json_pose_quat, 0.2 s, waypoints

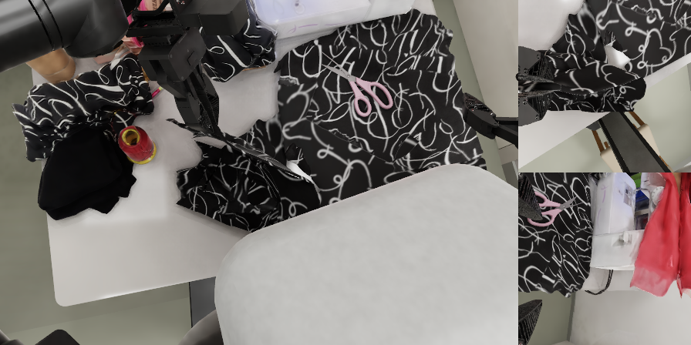R 376 -344 188, 78 21 -59, 26 -96 1, 92. L 343 119 184, -54 -24 -81, -80 44 40, 9. Camera 145 56 824, 17 -1 -98, -8 -100 0
{"right": {"position": [0.376, -0.344, 0.188], "rotation": [0.057, -0.883, -0.120, -0.451], "gripper": 0.092}, "left": {"position": [0.343, 0.119, 0.184], "rotation": [0.307, 0.526, -0.791, -0.050], "gripper": 0.009}}

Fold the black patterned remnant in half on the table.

{"left": {"position": [0.352, 0.119, 0.171], "rotation": [0.309, 0.524, -0.792, -0.057], "gripper": 0.000}}
